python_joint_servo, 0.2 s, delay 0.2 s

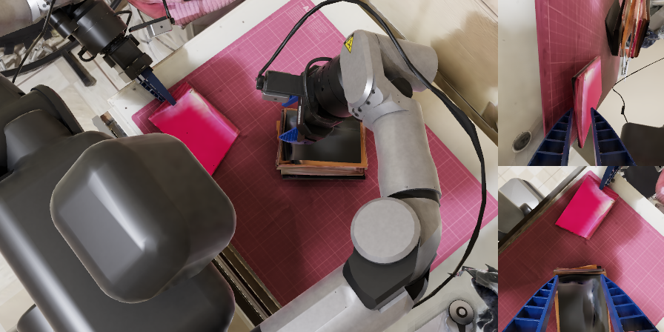R joints -109 -31 89 -62 46 -78 4, 359 64 165, -32 31 -89, 70 71 0, 56. L joints 11 69 -8 -85 -43 -75 -64, 237 278 29, 14 -89 -44, 7 -43 90, 23. Camera 52 -209 1248, 18 22 -96, 78 -63 0
right.servo_j([-1.909, -0.548, 1.554, -1.090, 0.794, -1.362, 0.064])
right.gripper.move(0.056)
left.servo_j([0.189, 1.198, -0.148, -1.490, -0.749, -1.310, -1.124])
left.gripper.move(0.023)

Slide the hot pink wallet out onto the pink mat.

left.servo_j([0.175, 1.277, -0.166, -1.325, -0.647, -1.441, -1.016])
left.gripper.move(0.022)
